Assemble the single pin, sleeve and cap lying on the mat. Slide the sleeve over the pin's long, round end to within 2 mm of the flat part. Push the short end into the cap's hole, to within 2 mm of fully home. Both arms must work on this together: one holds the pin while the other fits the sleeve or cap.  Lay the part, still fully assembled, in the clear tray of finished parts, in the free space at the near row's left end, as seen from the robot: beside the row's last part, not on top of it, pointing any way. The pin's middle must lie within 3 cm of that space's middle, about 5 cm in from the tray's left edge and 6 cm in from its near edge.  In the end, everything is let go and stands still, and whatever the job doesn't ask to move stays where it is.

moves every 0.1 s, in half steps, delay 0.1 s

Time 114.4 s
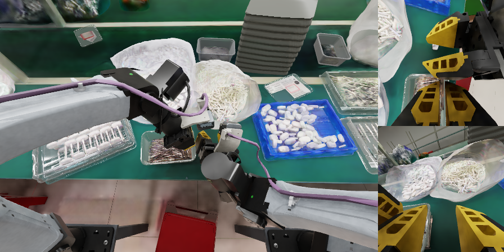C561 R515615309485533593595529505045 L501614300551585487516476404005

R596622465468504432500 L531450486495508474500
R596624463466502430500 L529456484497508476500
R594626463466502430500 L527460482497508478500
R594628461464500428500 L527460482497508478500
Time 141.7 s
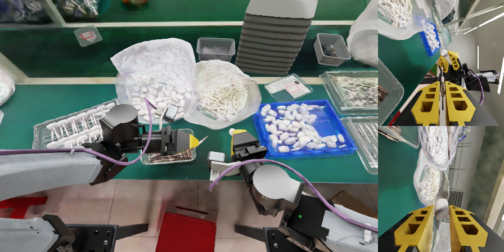C561 R528606303478524595484404520021 L506606296598521506522405478005

R462478504510488495500 L536498502490498505500
R460478508508492506500 L532498502492498504500
R462466508509494514500 L522498505494498502500
R462456508511494517500 L516492505
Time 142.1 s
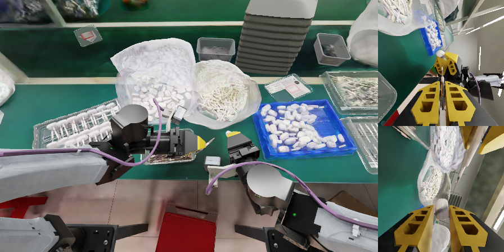C561 R526609303478527594475405521021 L509607296597524505525405481005

R465454510511496519500 L512488507
R463458510511496517500 L512488505
R463462510509498518500 L512486505
R467460510509498518500 L512486505
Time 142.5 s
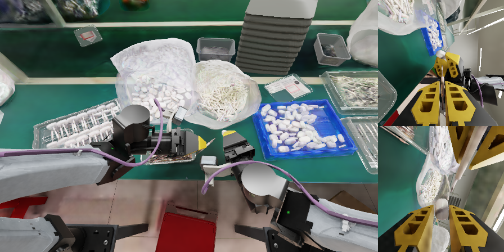C561 R523609304477526594475405520021 L509607296597525506525405482005

R474458509509498520500 L510488503
R480458507509500520500 L506494502
R482460507509500518500
R482460507509500518500
